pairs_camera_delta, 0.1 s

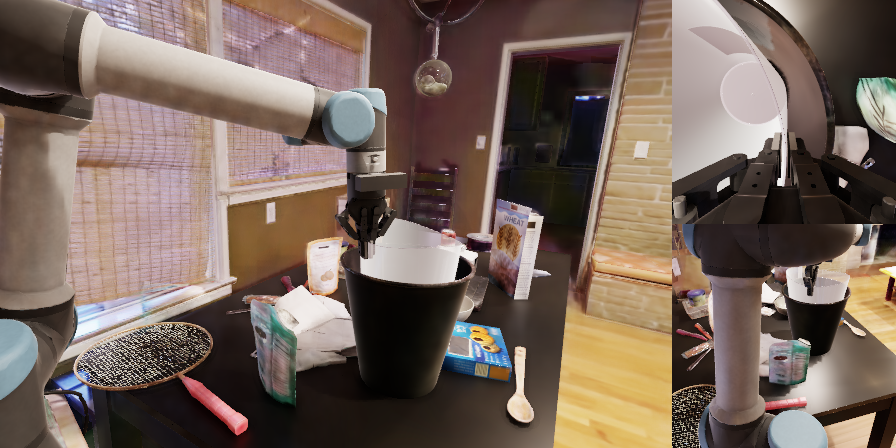R 62 50 771, 3 97 24, -94 11 -33, 5. Camera 523, 3 -97 -22

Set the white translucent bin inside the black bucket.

position x=+0 y=+0 z=+0 rotation rx=+0.1 ry=+0.0 rz=-0.1 grip=+27
